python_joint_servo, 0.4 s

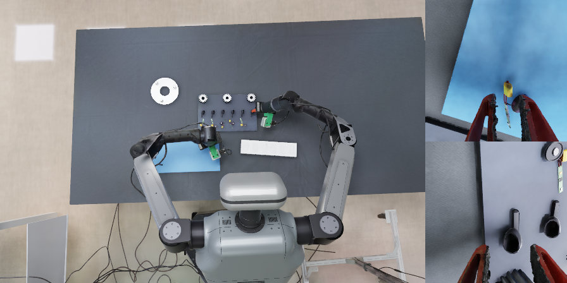R joints 20 150 -98 1 -54 -131, 504 -113 36, 2 48 -88, 2 88 48, 27. L joints -17 154 -66 26 89 72, 360 120 28, 0 0 -100, -34 94 0, 16. Camera 170 116 1482, 13 -1 -99, -4 -100 0
right.servo_j([0.354, 2.617, -1.707, 0.017, -0.943, -2.286])
right.gripper.move(0.027)
left.servo_j([-0.289, 2.680, -1.154, 0.461, 1.550, 1.265])
left.gripper.move(0.016)

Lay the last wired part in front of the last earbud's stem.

right.servo_j([0.369, 2.602, -1.693, 0.033, -0.952, -2.291])
right.gripper.move(0.028)
left.servo_j([-0.285, 2.682, -1.149, 0.465, 1.553, 1.252])
left.gripper.move(0.015)
